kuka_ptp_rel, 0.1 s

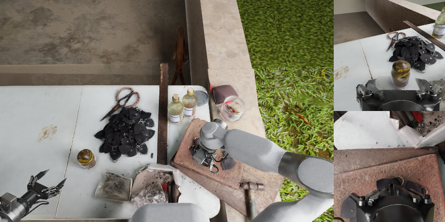R joints -106 -48 67 114 22 3 -61, 384 -190 93, 0 0 -100, 59 81 0, 7. L joints 136 -50 -111 -124 -56 32 48, 302 437 181, 75 -32 -57, -39 -92 -1, 88. Camera 53 -35 1181, 48 1 -88, -1 -100 -1

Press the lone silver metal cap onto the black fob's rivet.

R: PTP_REL {A1 -0.03, A2 -0.17, A3 0.12, A4 0.21, A5 0.18, A6 -0.30, A7 0.06}
R: GRIP(3.9)
